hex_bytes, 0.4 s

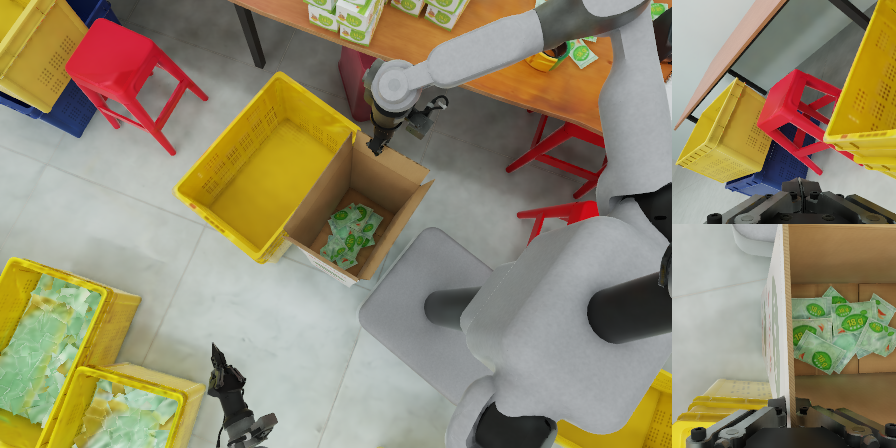R 105 981 377, -4 100 -7, -54 -8 -84, 3. L -300 1006 -107, -45 30 85, 60 80 3, 0. Camera 1072, 0 98 19, 100 0 0

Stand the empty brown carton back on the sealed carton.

8058887837CC807819FFF800800800800800800FFF
